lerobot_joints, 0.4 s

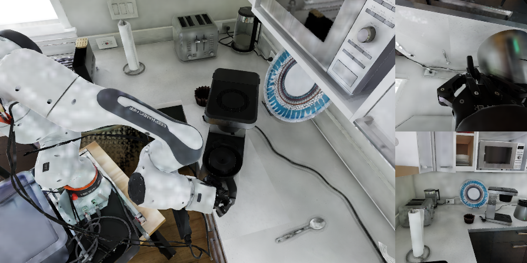R joints -34 -9 -25 -143 80 160 -108, 308 -479 177, 65 -34 -68, 42 91 -5, 18. Camera 39 -602 873, 43 44 -79, 71 -70 0
{"j1.pos": -33.8, "j2.pos": -9.5, "j3.pos": -25.2, "j4.pos": -142.7, "j5.pos": 79.6, "j6.pos": 160.0, "j7.pos": -107.7, "grip.pos": 21}

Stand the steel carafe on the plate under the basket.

{"j1.pos": -31.7, "j2.pos": -8.8, "j3.pos": -22.5, "j4.pos": -142.9, "j5.pos": 85.9, "j6.pos": 163.5, "j7.pos": -109.8, "grip.pos": 0}
